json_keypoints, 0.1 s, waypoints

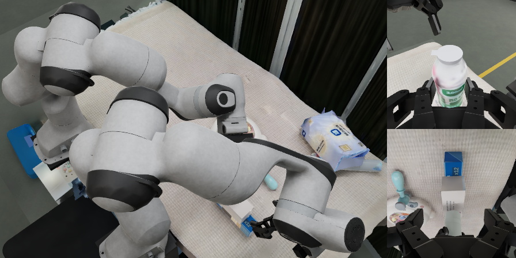R 288 -456 198, -4 57 -82, -100 -6 1, 85. L 284 -338 186, -46 -70 -54, -84 54 1, 40. Camera -90 -624 1197, 33 43 -84, 80 -61 0
{"right": {"points": [292.6, -525.0, 296.1, 340.2, -453.3, 197.4, 235.5, -459.6, 198.1]}, "left": {"points": [338.9, -253.8, 250.7, 258.7, -322.1, 185.9, 308.9, -354.2, 185.1]}}

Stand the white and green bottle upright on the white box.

{"right": {"points": [291.0, -525.0, 296.1, 339.4, -453.8, 197.5, 234.9, -459.4, 197.7]}, "left": {"points": [337.6, -258.2, 248.7, 273.9, -337.9, 184.7, 290.7, -348.8, 184.6]}}
